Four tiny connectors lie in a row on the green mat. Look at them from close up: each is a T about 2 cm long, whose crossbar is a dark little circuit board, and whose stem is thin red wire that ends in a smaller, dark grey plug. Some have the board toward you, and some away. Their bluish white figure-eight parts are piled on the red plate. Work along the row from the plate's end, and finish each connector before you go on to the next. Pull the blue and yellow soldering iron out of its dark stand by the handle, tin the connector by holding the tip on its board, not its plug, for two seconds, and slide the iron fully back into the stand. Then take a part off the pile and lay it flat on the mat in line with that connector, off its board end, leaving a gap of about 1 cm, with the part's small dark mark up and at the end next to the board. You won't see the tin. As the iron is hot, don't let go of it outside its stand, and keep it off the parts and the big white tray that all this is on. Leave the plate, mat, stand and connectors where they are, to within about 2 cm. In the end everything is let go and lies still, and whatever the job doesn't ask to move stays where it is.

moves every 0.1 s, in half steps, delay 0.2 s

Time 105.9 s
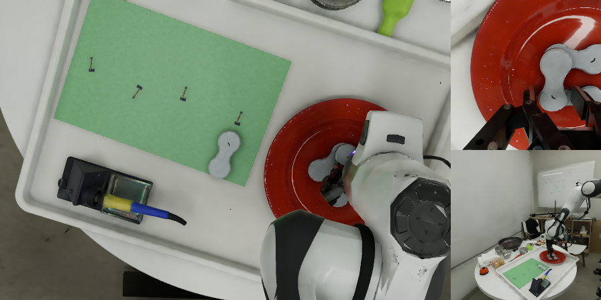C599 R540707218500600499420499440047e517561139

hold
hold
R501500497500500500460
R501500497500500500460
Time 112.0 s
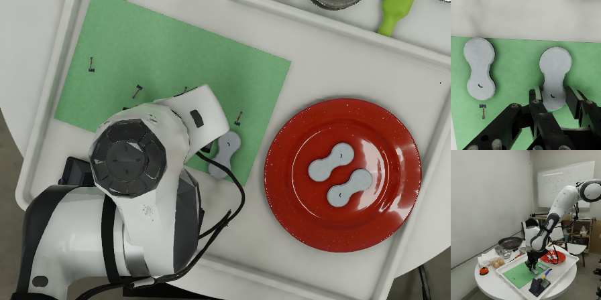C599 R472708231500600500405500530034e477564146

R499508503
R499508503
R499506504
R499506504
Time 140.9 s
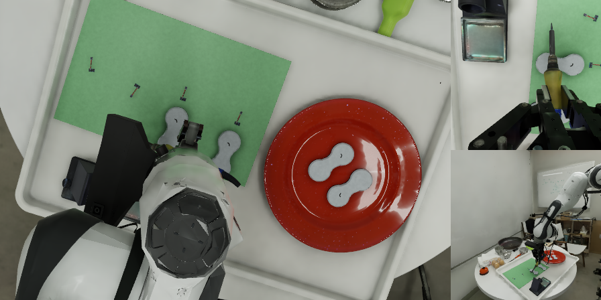C599 R475692218486599503528501596018e475546135

R492466337511506519490
R503478365511506517490
R516494437508504510490
R525508498508502504490
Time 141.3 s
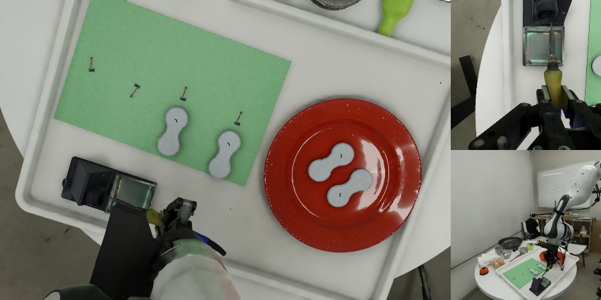C599 R470691195472596508532501595018e482536127

R512512528504498501490
R490518538504496499490
R480518528
R480516516
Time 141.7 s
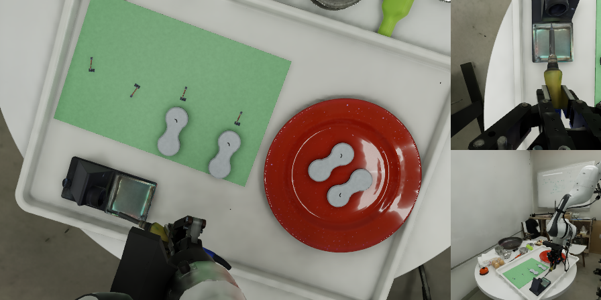C599 R471691192468594511533500594018e486535126

R491512505499496498490
R498506501
R503502497
R502500495
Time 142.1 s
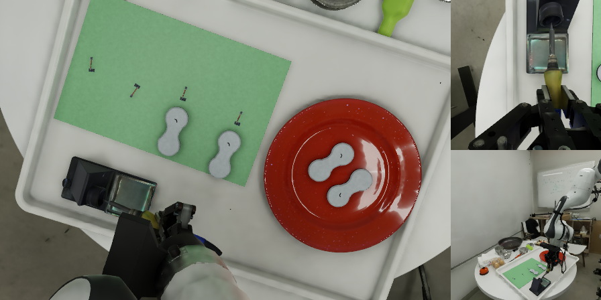C599 R468693196466594511531500595018e486538129

R502500495
R500500494
R500502494
R500502494
R502502495
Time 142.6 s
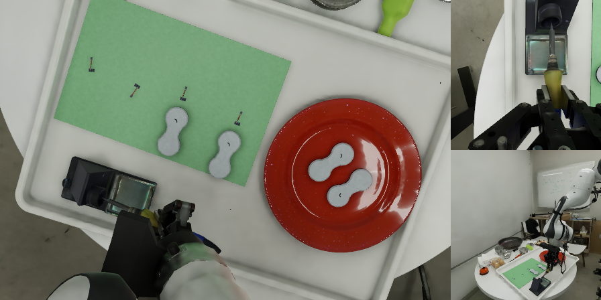C599 R467694196466593511531500595018e486538129

R504500494
R504500494
R504500494
R506500494
R506500494
R508500493
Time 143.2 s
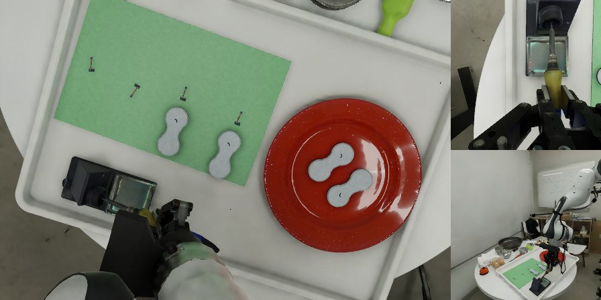C599 R467694196466593511531500595018e486539129

R508500493
R506500494
R504498494
R501498496
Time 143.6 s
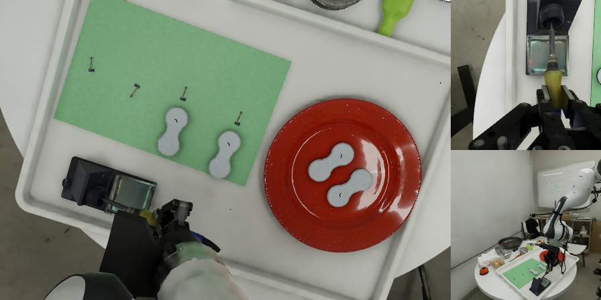C599 R467694196467594511530500595018e486539129

R501496497
R499496498
R500496500
R500496500
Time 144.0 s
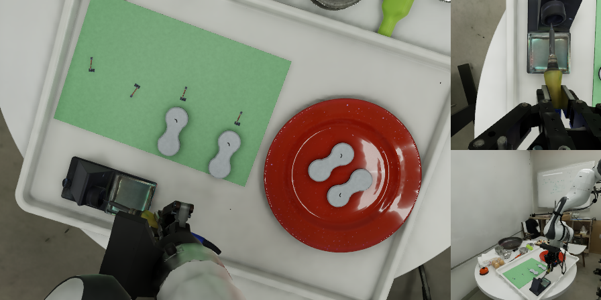C599 R467694195468594511530500595018e485539129

R500496500
R500496500
R500496500
R500496500
R500496500
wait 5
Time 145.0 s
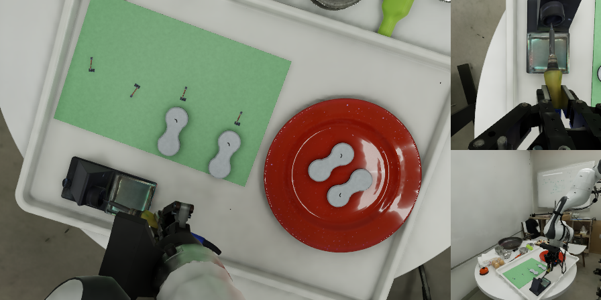C599 R467694195468594511530499595018e485538129

R494502502
R491504503501498502490
R486506507
R480508509
R478508510501496502490
R478508510
R481508511
R485508512
R488508513
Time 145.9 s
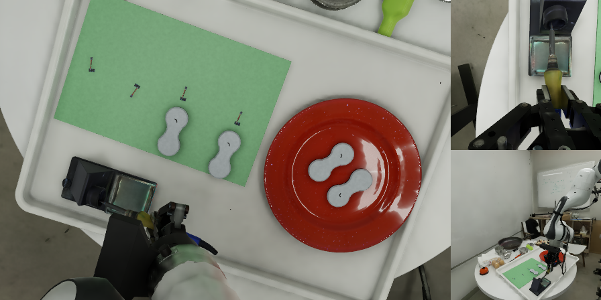C599 R466694195468594510529499596018e485538129

R488508513
R486510514
R486510514
R490510512
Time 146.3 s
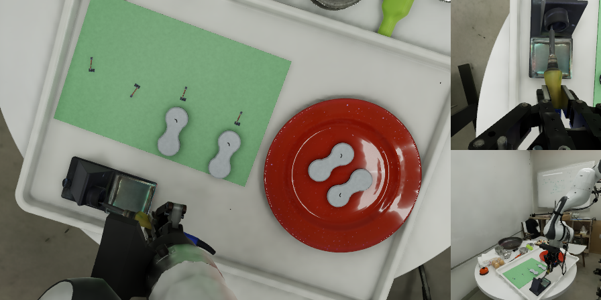C599 R465694195468594510529499596018e484538129

R495512510
R495510508
R496510508
R496510508
R496510508
R498508505
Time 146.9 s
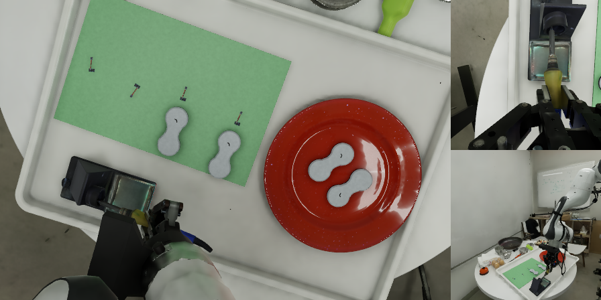C599 R464694196467594511529499596018e484539129

R499506503
hold
hold
hold
